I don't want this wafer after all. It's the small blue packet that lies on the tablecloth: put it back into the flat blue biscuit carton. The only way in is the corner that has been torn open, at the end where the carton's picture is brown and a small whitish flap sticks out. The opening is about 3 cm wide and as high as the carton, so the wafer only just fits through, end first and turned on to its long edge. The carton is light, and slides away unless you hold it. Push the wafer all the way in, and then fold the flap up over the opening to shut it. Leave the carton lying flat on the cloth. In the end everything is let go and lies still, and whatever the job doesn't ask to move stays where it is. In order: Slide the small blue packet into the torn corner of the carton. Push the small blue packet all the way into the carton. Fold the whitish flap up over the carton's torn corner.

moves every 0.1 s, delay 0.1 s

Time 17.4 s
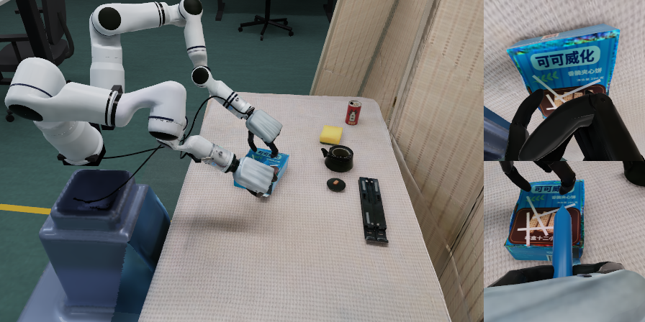C538 R516693469520568571594507467008e464608419 L520696508487597480585500447054e461598562

R501502495495499497496
R502502496495499498496
hold
hold
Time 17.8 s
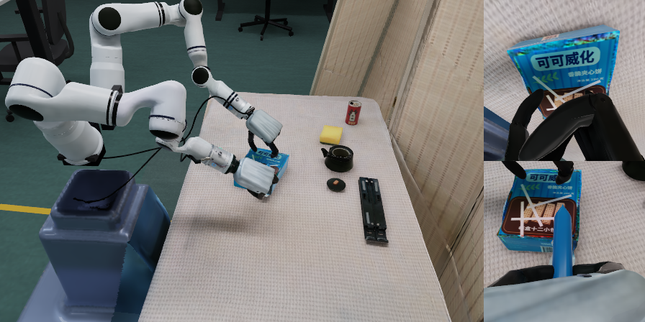C538 R517694467522572566595501468008e464609421 L520696508487597480585500447054e462598561

hold
hold
R499500497
R498501494
R499501493
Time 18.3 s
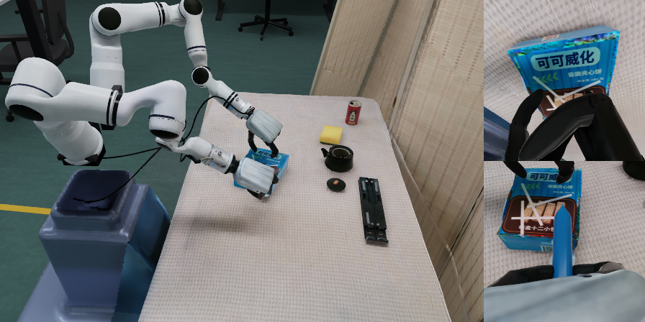C538 R516694467521572566595501468008e464609420 L520696508487597480585500447054e462598561

R499500493 L500501500
R499500494 L500503500
R499500494 L500504500
R499500493 L500504501
